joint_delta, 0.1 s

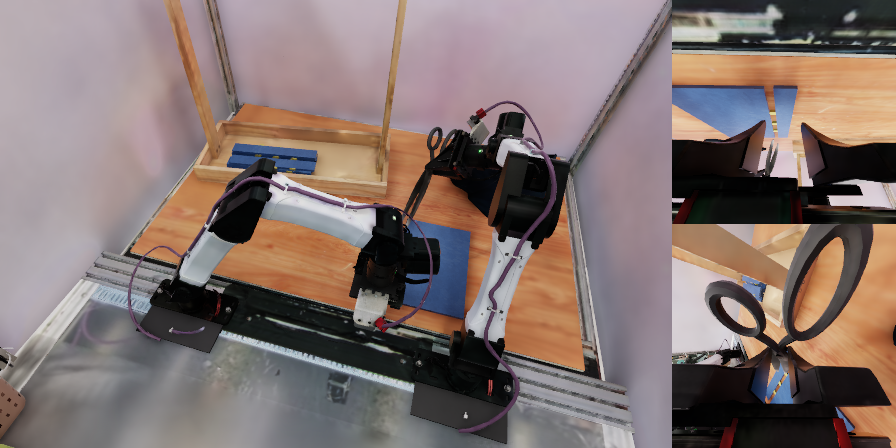R joints 0 120 93 -24 -58 10, 473 -163 132, 34 84 -42, 37 -53 -76, 25. L joints -77 124 101 -66 -10 101, 155 -99 56, 16 2 -99, -3 100 1, 58. Camera -325 -133 810, 61 18 -77, 28 -96 0

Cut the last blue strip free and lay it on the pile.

R500508502509501500475 L496500502493513503501
